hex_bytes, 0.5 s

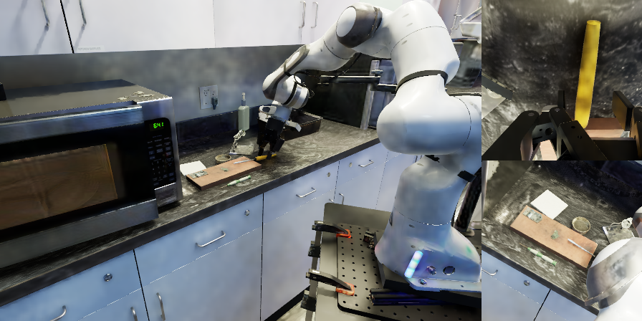R 96 473 1100, -34 90 -28, 62 -1 -78, 52. Camera 496, 0 41 91, 100 1 0

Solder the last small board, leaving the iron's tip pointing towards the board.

7F78028008008008006B0
